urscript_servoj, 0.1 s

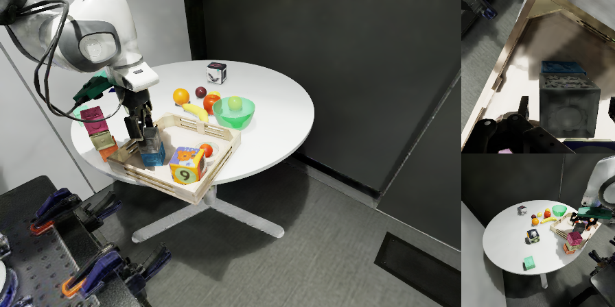R joints 13 13 2 -146 1 157 60, 443 113 98, 0 1 -100, 72 69 0, 80. Camera 207 -418 487, 56 51 -66, 66 -75 -2
servoj([0.2186, 0.2309, 0.0351, -2.5415, 0.0255, 2.7479, 1.0436])
rq_move(11)

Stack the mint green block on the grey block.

servoj([0.2244, 0.1080, 0.0430, -2.5566, 0.0250, 2.6415, 1.0430])
rq_move(1)
